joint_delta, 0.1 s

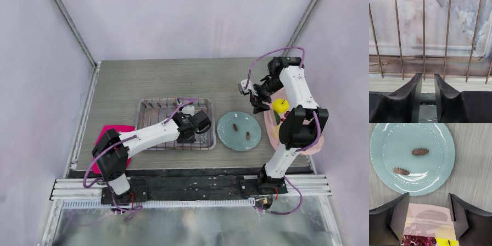R joints -7 105 99 -90 -30 -101, 325 -286 169, -3 50 -86, 100 5 0, 60. L joints -60 99 77 -54 -24 -54, 214 28 103, 46 1 -89, -4 -100 -4, 17. Camera -154 37 941, 47 -1 -88, -5 -100 -1

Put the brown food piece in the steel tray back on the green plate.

R500500500500500500501 L540418442518515558501
